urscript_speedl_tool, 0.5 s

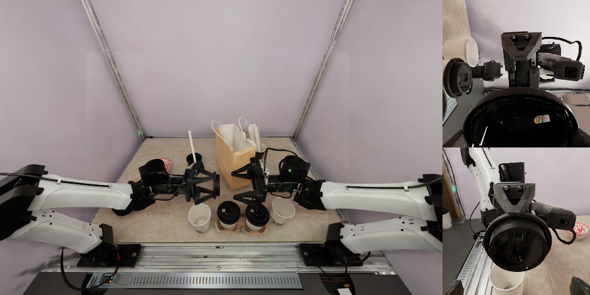R 50 410 294, -100 4 -1, 0 6 100, 94. L -31 416 294, 100 0 0, 0 -100 4, 90. Camera 663, 0 64 77, 100 0 0

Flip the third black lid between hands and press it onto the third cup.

speedl(in_tool([0.005, -0.001, 0.003, -0.01, 0.10, -0.03]), a=5) # right
rq_move(0) # right
speedl(in_tool([-0.003, 0.007, 0.028, -0.11, -0.01, 0.01]), a=5) # left
rq_move(21) # left
